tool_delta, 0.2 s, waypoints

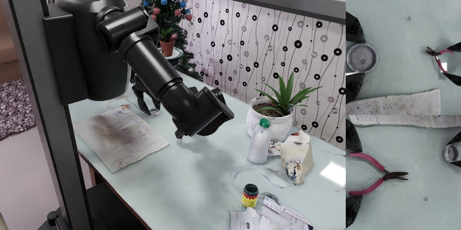R 62 787 1086, -25 81 54, 91 0 42, 71. L -92 791 1286, 44 71 -55, -78 0 -63, 48. Camera 803, 0 53 85, 100 0 0

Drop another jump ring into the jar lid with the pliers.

R523490514501503497495 L500500500501500499492
